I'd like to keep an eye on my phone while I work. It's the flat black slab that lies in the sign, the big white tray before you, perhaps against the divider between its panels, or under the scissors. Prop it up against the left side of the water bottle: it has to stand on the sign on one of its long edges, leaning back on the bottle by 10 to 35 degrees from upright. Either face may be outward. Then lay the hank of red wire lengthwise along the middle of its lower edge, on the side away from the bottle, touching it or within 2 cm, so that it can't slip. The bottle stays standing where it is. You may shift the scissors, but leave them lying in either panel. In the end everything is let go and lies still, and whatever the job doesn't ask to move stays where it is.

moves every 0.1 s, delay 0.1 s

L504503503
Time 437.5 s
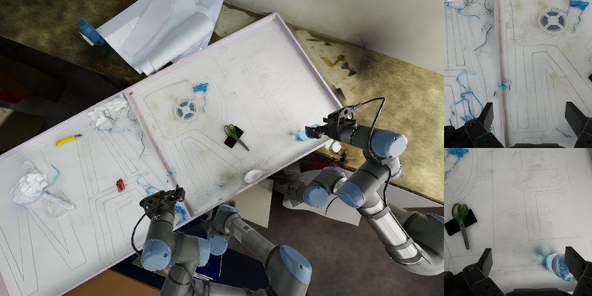C584 R600688300479588543590500543087 L436686224480587544591499542087

L508506507499499499500
L511509510
L510508510
L509509509499499499500
L509508509
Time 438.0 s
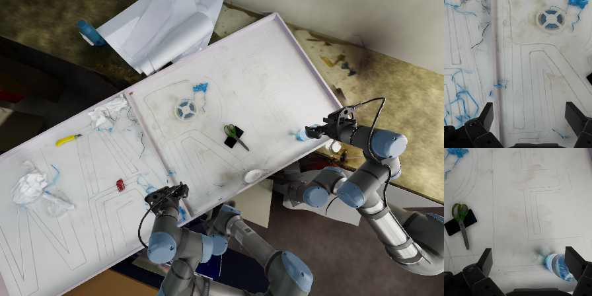C584 R600688300479588543590500543087 L440689227481588543590499543087

L510509509498499499500
L510509510
L511509510498499499500
L510509510
L510509509498499499500
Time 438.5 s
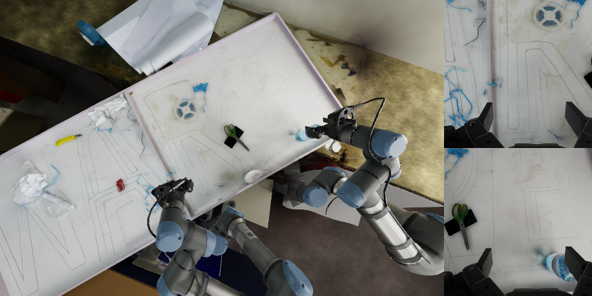C584 R600688300479588543590500543087 L444692232481589541590499544087

L509509509
L510509509499499499500
L510508509499499499500
L510509509
L510509510498499499500
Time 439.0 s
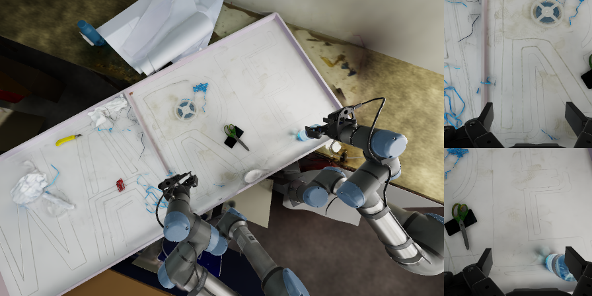C584 R600688300479588543590500543087 L449696236482590539589498545087

L510509510
L510508510498498499500
L510508509
L510508509
L510508509499500499500
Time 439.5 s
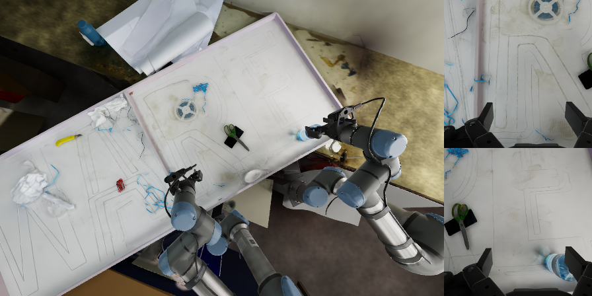C584 R600688300479588543590500543087 L454701240482591536588498547087

L510508509
L510509510499499499500
L510508510499498499500
L510509510
L510509509498499499500
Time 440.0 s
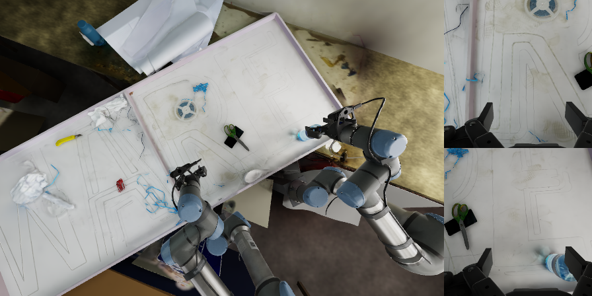C584 R600688300479588543590500543087 L458705244484593534587498549087

L510508510
L510508509
L510507509499499499500
L510509509
L510509510
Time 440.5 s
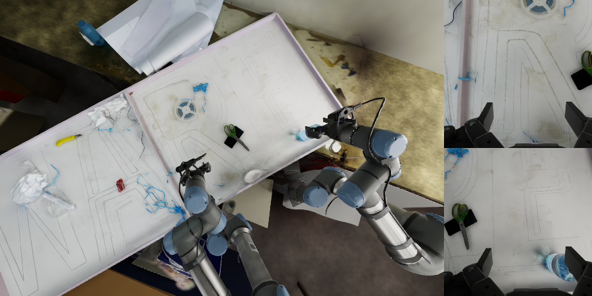C584 R600688300479588543590500543087 L462708248484593532587498550087

L510508510499499500500
L510509509
L510509510498499499500
L510507510
L510507509499499499500
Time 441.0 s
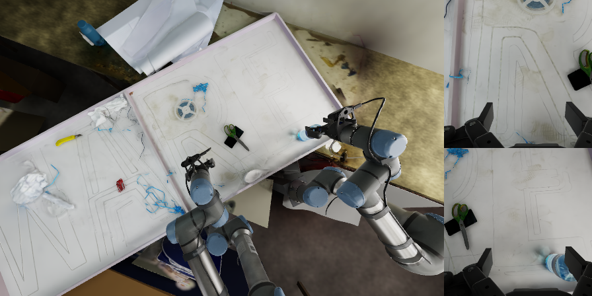C584 R600688300479588543590500543087 L467713253485594530586498551087

L510507509499499499500
L510508510
L510508510499499499500
L510508510499499499500
L510508510
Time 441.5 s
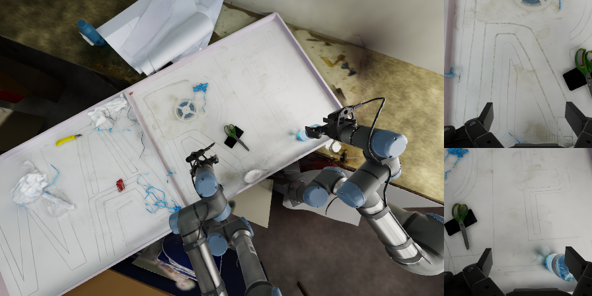C584 R600688300479588543590500543087 L472716257486595528585497552087

L510508510499499499500
L510508510
L509507509499498499500
L510507510
L510507510498499499500
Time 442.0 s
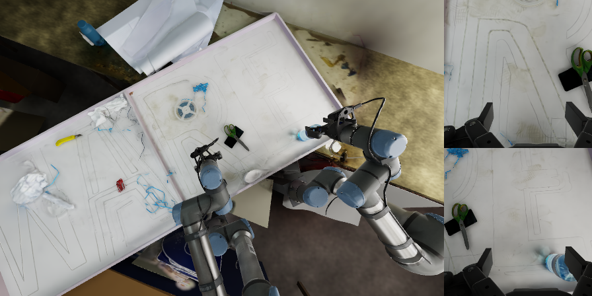C584 R600688300479588543590500543087 L476720261487596526584497554087

L511508510
L510508510498499499500
L510508510
L510508510
L511508510499499500500
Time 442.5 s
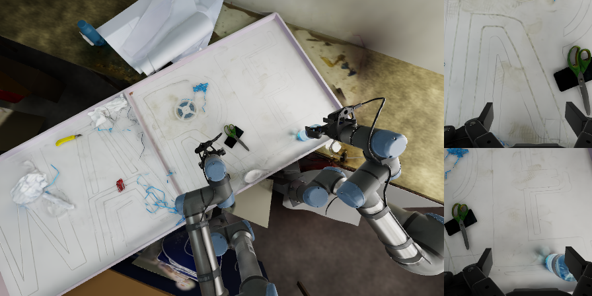C584 R600688300479588543590500543087 L481724265488596524583497555087

L510507509
L510507510499499499500
L509507509499499499500
L510508511
L511508510499499499500
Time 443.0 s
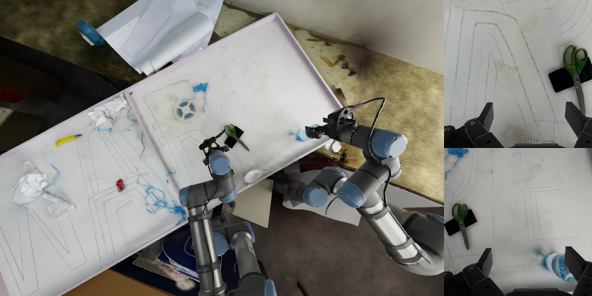C584 R600688300479588543590500543087 L486728269488597521582497557087

L511508510499499499500
L511508510
L511508510498499499500
L509507510
L509507510
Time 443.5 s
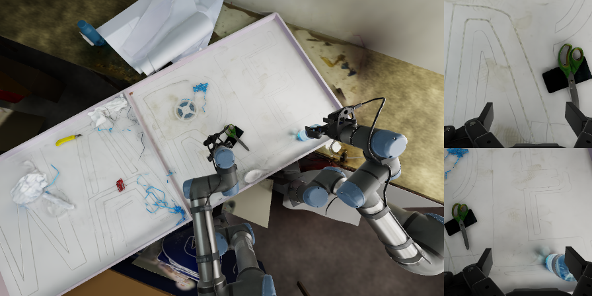C584 R600688300479588543590500543087 L490731273489597520582497558087

L510508509499499499500
L511508510
L511508510499499499500
L511509510499499499500
L510508510
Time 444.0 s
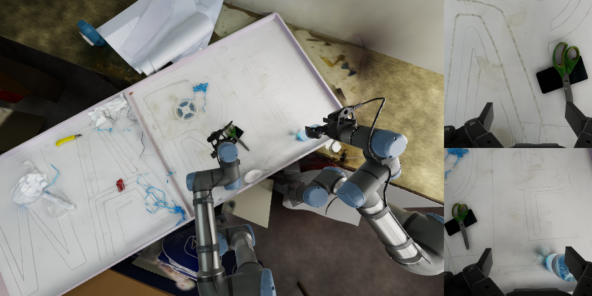C584 R600688300479588543590500543087 L495736278490598517581497559087

L510508510499499499500
L510507510499499499500
L510508510
L511508509498499499500
L511508510
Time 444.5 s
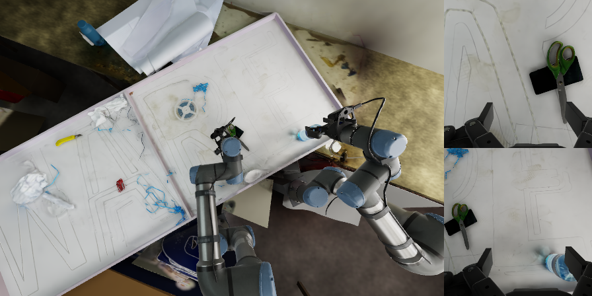C584 R600688300479588543590500543087 L499739282491598515580498560087

L511508510498499499500
L511509510
L511508511499499499500
L511509510
L510508510499499499500
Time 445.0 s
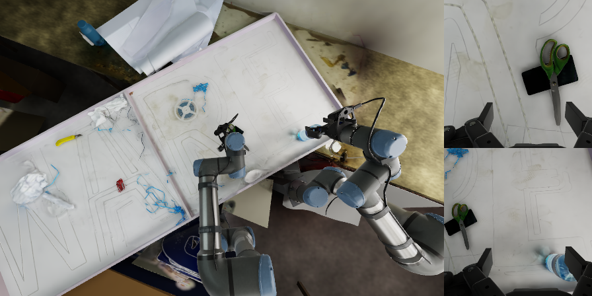C584 R600688300479588543590500543087 L503743286492599513579498561087

L510508509499499499500
L511507510499499499500
L512509509499499499500
L511509510498499499500
L511509510
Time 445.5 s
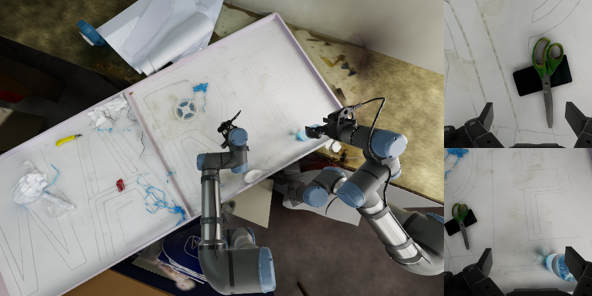C584 R600688300479588543590500543087 L508747290493599511578498563087

L511508510499499499500
L512509509499499499500
L510507510
L510509509499499499500
L509510508499499499500
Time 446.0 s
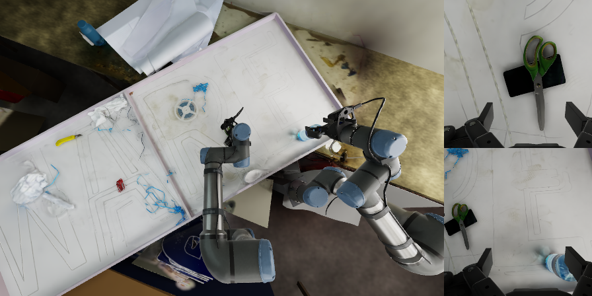C584 R600688300479588543590500543087 L512751294494599509577499564087

L509512508498499498500
L509511509
L510512509498499499500
L510512508499498499500
L509512508
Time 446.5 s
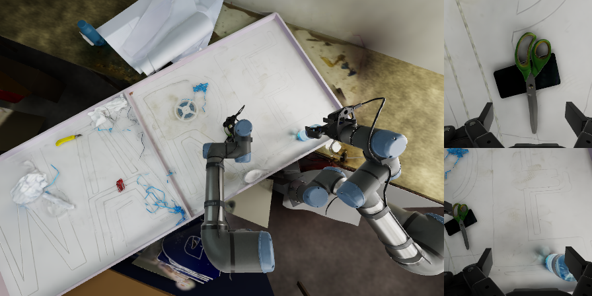C584 R600688300479588543590500543087 L516756298496600507576499565087

L508510507499499499500
L507512506499499499477
L505514504498499499477
L504517503498499499479
L503516503
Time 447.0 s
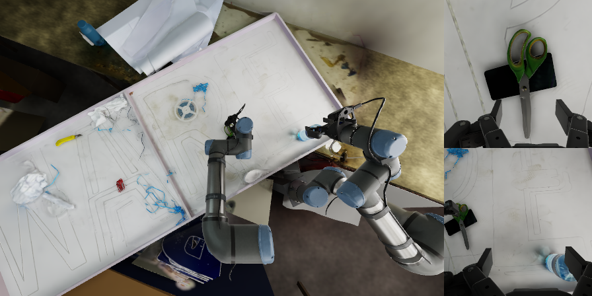C584 R600688300479588543590500543087 L519761300497600505574499567066

L503514502499499499500
L503513502
L503513501499499499500
L503512502
L503511502499499499500
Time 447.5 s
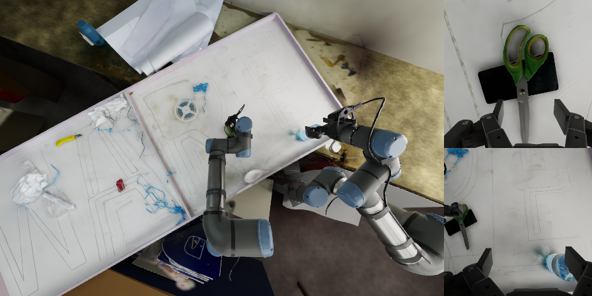C584 R600688300479588543590500543087 L520768301498600503573500568065

L502508502
L501507501499499499488
L501506501499500499488
L500507500499500499489
L500506501
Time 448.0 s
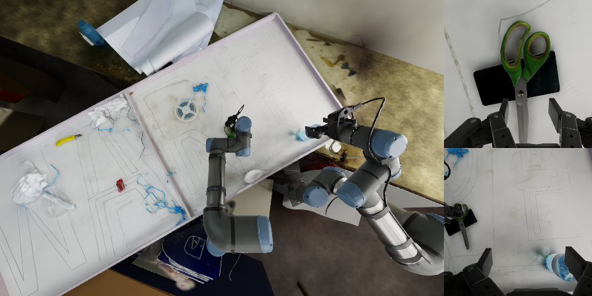C584 R600688300479588543590500543087 L521771301499600501573500568053

L500506501
L500506500
L500506500
L500505500499499500500
L500505500
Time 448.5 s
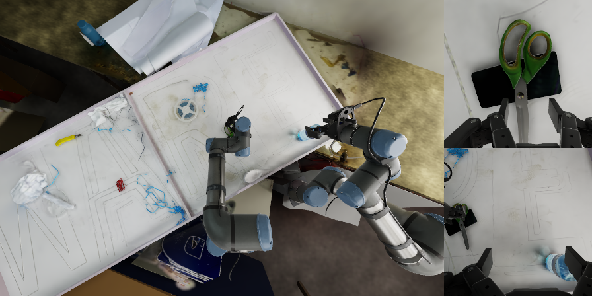C584 R600688300479588543590500543087 L521773301500600501573500568053

L500504500
L500503500
L500504500
L500504500
L500504500
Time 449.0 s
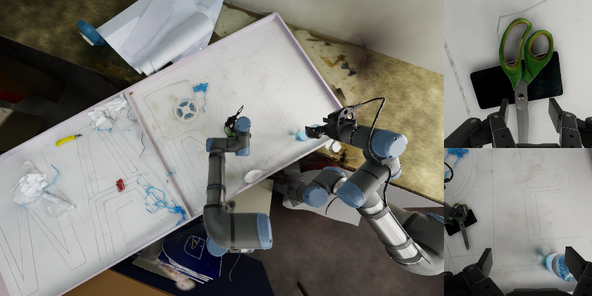C584 R600688300479588543590500543087 L521775301500600500572500569053

L500503500
L500503500500500499500
L500504500
L501504500
L501504500
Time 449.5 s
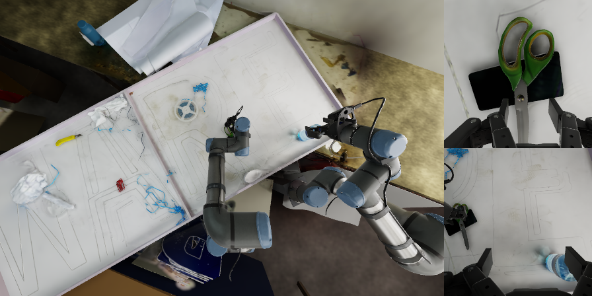C584 R600688300479588543590500543087 L521776301500600501572499569053

L500503500
L500503500
hold
hold
hold
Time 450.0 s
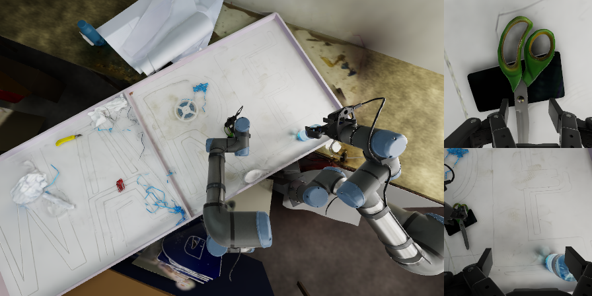C584 R600688300479588543590500543087 L521777301500600501572499569053

hold
L500504498499499500495
L500506496499498500495
L500508495
L500505497
L499505498500499500500
L499505498
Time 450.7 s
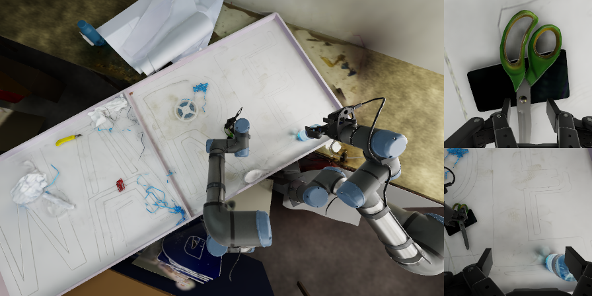C584 R600688300479588543590500543087 L521779300500600500571500570048

L499507497500498500500
L500506498
L500505498
L500504499
L500504498500499500500
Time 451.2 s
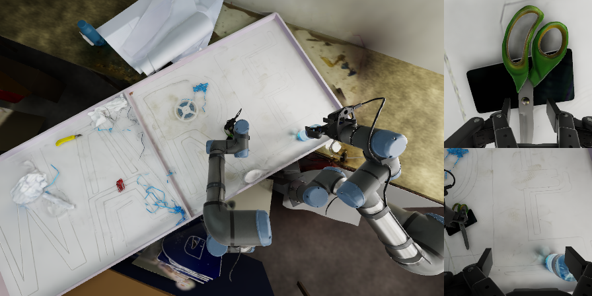C584 R600688300479588543590500543087 L520782299500600500570500571048

L500503499
L500503499
L500503500
L500504500
L500503500
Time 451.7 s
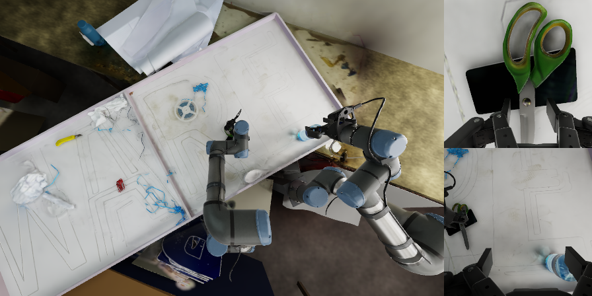C584 R600688300479588543590500543087 L520783299500600500569500572048

L500503500
L500503500
L500503500
L500502500
L500502500
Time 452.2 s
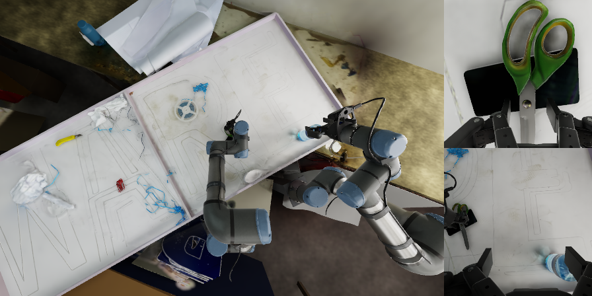C584 R600688300479588543590500543087 L520785299500600500569500572048

L500503500
L500503500
L500503500
L500502500
L500501500500500500460
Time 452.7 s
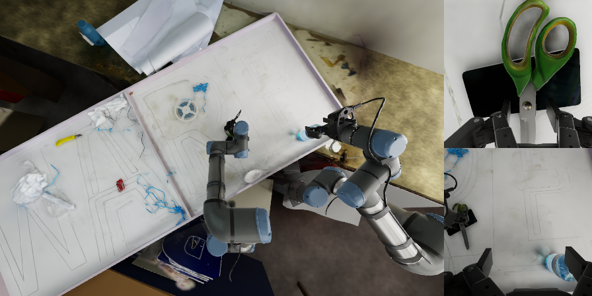C584 R600688300479588543590500543087 L520786298500600500569500572048

L500500500500500500460
L500500500500500500460
L500500500500500500472
L500500500500500500478
L500500500500500500478
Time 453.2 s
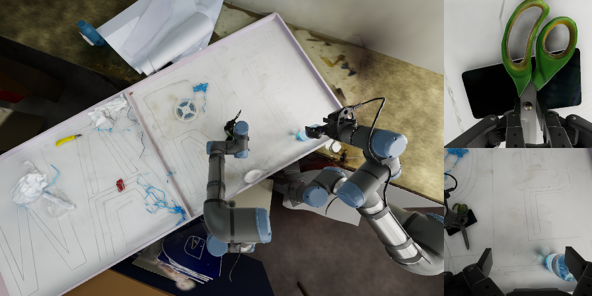C584 R600688300479588543590500543087 L520786299500600500569500572022

L500500500500500500478
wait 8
L500493500
L500486500
L490476495500504500490
L481471490500508500490
L478479487500509500490
L483490489500507500490
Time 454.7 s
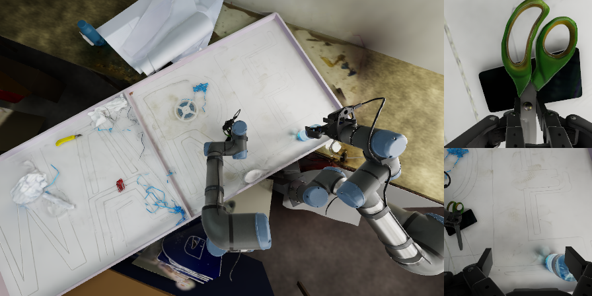C584 R600688300479588543590500543087 L515778295500600499575500567022

L485498491500506500490
L485498492501506500490
L486498492501506500490
L486498492501506500490
L487498493500506500490
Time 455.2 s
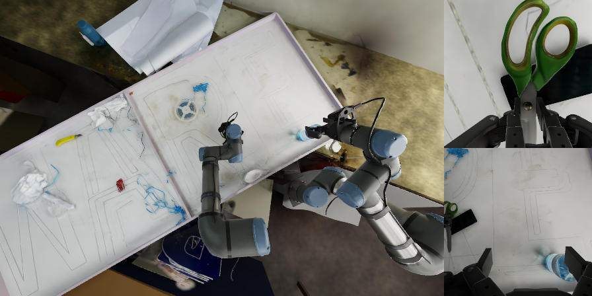C584 R600688300479588543590500543087 L510778291500600499580500560022

L486498493500506500490
L486498492500506500490
L486498491501506500490
L486498492501506500490
L486498492501506500490
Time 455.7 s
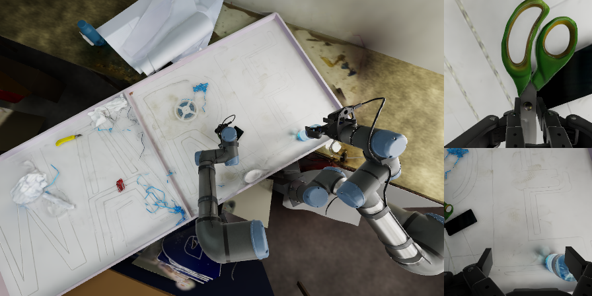C584 R600688300479588543590500543087 L503778287501600499586500551022

L486498492500506500490
L487498492500506500490
L486498493500506500490
L486498492500506500490
L486498492501506500490
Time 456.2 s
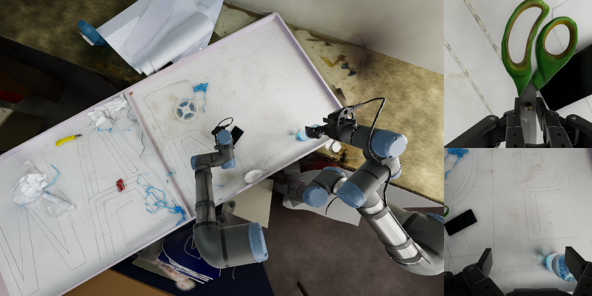C584 R600688300479588543590500543087 L497778284501600499590500544022

L486498492501506500490
L486498492501506500490
L486498492500506500490
L487498492500505500490
L488502493500504500490
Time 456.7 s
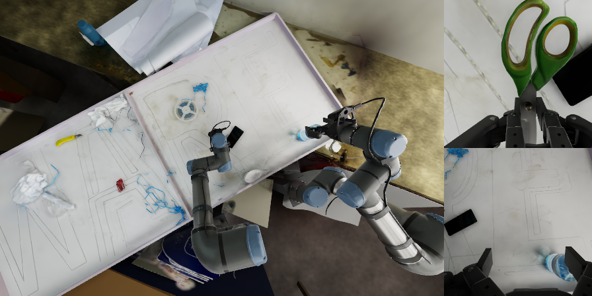C584 R600688300479588543590500543087 L491777280501600499594500535022

L491506494501504500490
L492508496501503500490
L494507497500503500490
L494507497
L495507497500503500490
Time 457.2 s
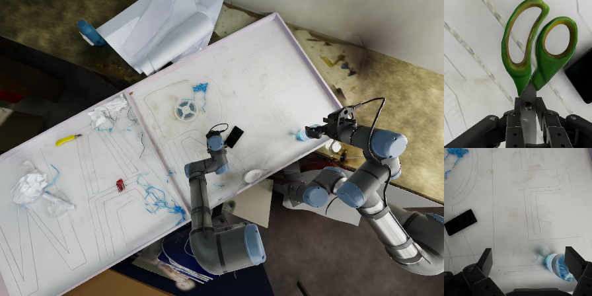C584 R600688300479588543590500543087 L487780277501600499595500530022

L494506497
L496504499
L498504499
L500505500
L500505500
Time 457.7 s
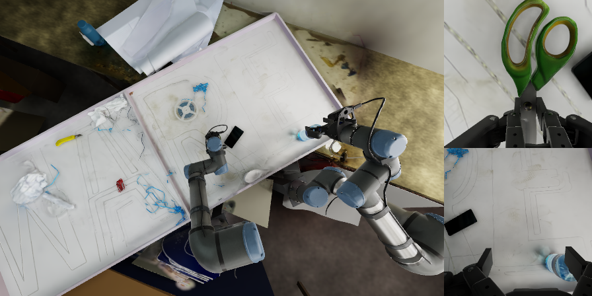C584 R600688300479588543590500543087 L486783276501600499596500528022

L500505501
L500505500
L500505500
L500504500
L500503501
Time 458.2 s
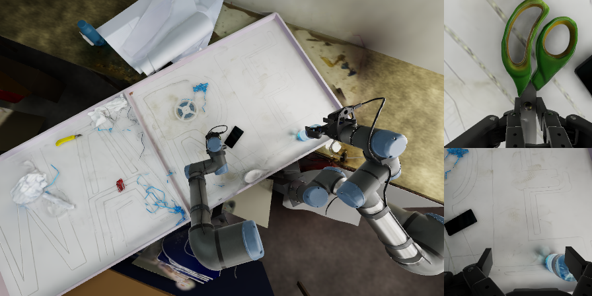C584 R600688300479588543590500543087 L486785276501600499596500528022

L500503500
L500503500
L500502500
L500502501
L500502501
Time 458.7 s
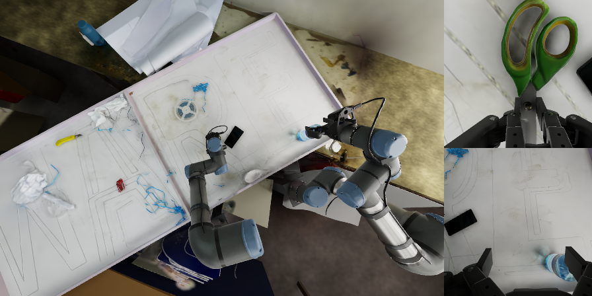C584 R600688300479588543590500543087 L486786276501600499596500528022

L500503500
L500503500
L500503500
L500502501
L500502500
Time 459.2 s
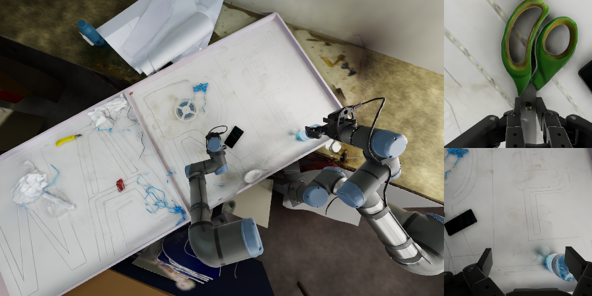C584 R600688300479588543590500543087 L486787276501600499596500528022

L500502500
hold
hold
hold
hold
L500500500500500500522
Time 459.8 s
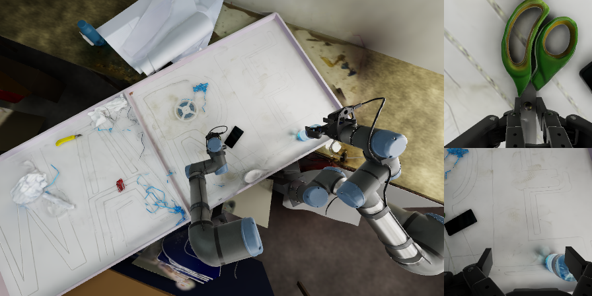C584 R600688300479588543590500543087 L486788276501600499596500528022

L500500500500500500522
L500500500500500500522
L500500500500500500513
hold
hold
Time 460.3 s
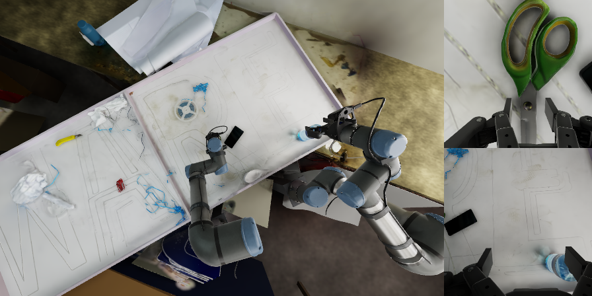C584 R600688300479588543590500543087 L486788276501600499596500528044

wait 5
L500492500
L500484500
L505473505500505500500
L510469510501509500500
L514478513501512500511
L514490512501511500511
